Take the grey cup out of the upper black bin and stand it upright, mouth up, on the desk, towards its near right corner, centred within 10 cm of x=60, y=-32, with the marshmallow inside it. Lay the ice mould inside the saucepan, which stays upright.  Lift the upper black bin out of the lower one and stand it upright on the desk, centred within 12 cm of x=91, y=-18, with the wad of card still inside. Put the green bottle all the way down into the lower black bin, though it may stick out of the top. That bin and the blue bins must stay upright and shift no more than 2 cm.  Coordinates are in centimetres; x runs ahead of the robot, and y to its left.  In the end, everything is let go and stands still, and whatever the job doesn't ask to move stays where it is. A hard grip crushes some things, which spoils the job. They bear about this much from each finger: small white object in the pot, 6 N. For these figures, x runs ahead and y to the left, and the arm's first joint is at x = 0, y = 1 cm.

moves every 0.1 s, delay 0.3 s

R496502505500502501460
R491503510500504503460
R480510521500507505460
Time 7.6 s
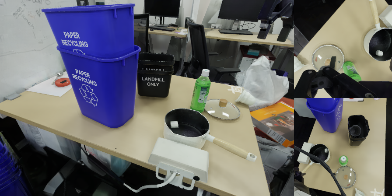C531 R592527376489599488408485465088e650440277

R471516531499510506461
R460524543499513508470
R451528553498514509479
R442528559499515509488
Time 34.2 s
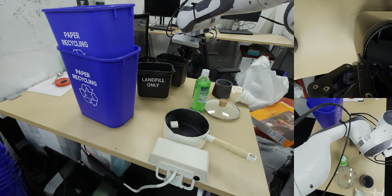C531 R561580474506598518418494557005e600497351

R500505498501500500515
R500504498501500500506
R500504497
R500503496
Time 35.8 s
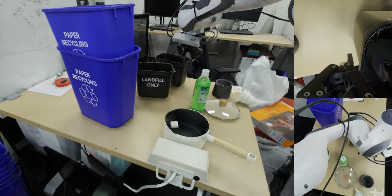C531 R561577473506598520418493557038e599492348

R510448444501496496506
R511452433501496496500
R512458426501496496500
R512472421501496497500
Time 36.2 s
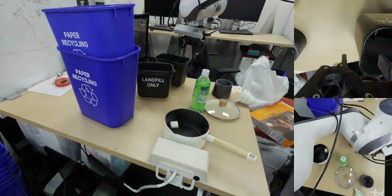C531 R561566466507597521418493556057e599481341

R511483419501496497500
R510497416502496498500
R510505414502496498500
R508509420503495497500
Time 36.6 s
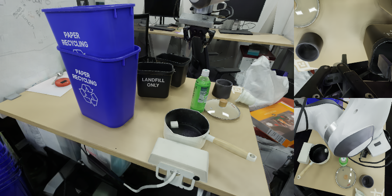C531 R562553447509597522416496554056e603462325

R506510427504494497500
R502506449505493496500
R499503468505492496500
R499497488505494497500
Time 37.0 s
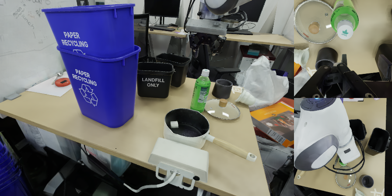C531 R565556423512597523414498551056e611450311

R499493503504496498500
R499490511504498499500
R499489514504499499500
R498489515504499499500
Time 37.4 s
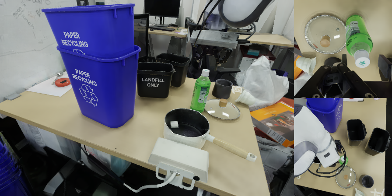C531 R565560408513596524411501546056e617445305

R497489515504499499500
R497490513504499499500
R497492511503499499500
R498495508
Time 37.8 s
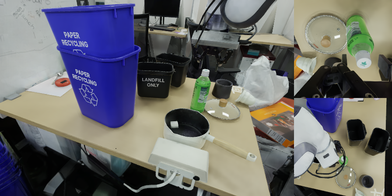C531 R565560409513596525411500546056e618445305

R499498505
R500500503
R501502502
R501502501
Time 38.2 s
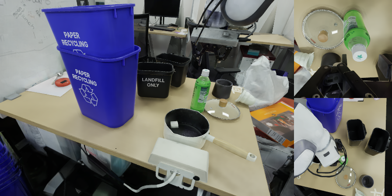C531 R564558411513595528410499544056e618445305

R501502501
R501502501
R500502501
hold
hold
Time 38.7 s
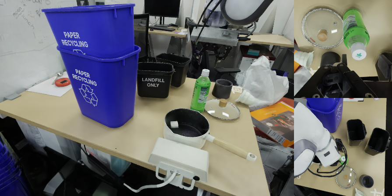C531 R565557411513595528410499545056e618445305

hold
hold
hold
hold
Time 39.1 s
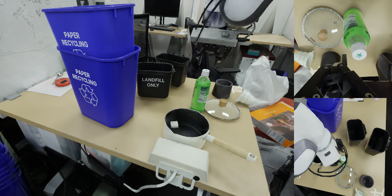C531 R565558412514595528410499545056e617445305

R500507500499499500500
R501514502499497500500
R502523506499497500500
R503531509500496501500
R503534511500497502500
R503535510
R502526506499499502460
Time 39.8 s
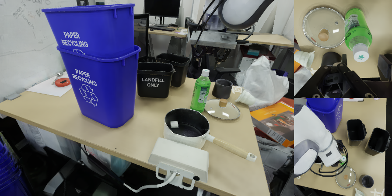C531 R566561413515595528410501544056e616446306

R499515502500498502460
R497506500500498503460
R495501500500498503460
R496500499500498503466
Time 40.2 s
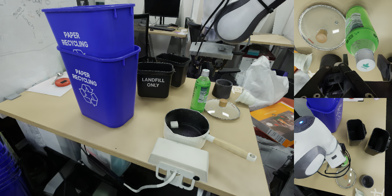C531 R568570416516595528410502544049e611449310

R497500499500498503470
R497500499500498503470
R499500498499499502470
R501501498
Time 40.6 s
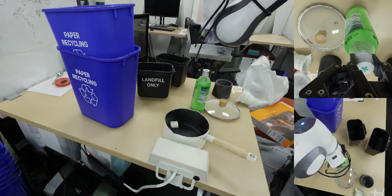C531 R567570416515595528410502544030e610450310

R502501498
R502500498
R501500498
R502490497
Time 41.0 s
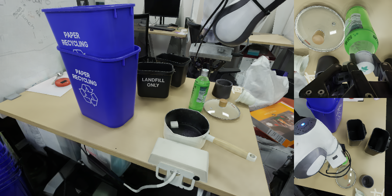C531 R566570416513595528409500543030e610450310

R502480497500500499490
R500464497500498499490
R498451497500496498490
R487435499499492499490
R476424501499488499490
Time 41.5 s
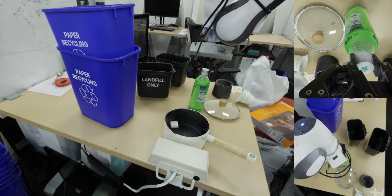C531 R566569416513595528409499542030e611449310

R466419505499484498490
R459420508499482498490
R456430513499481497490
R455440517500481497490
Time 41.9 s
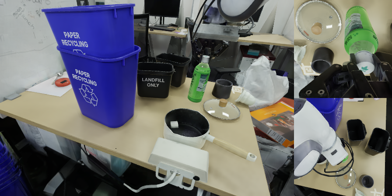C531 R562553416509595529406498534030e617446306

R456451522500480497490
R456460527500480496490
R455471533499479496490
R454478538499479496490
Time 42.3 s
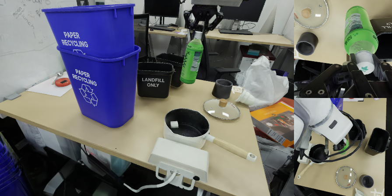C531 R550531419501595531401497514030e619445305

R451488543500478496490
R449494548500477496490
R445502553500475496490
R442506557500473497490
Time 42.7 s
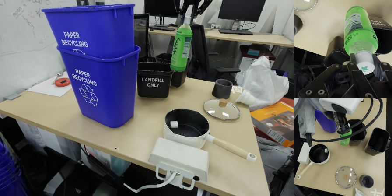C531 R538520425494595530400497491030e613448309

R446509554500476497490
R450511549500479497490
R462512537501486497490
R471511527501491497490
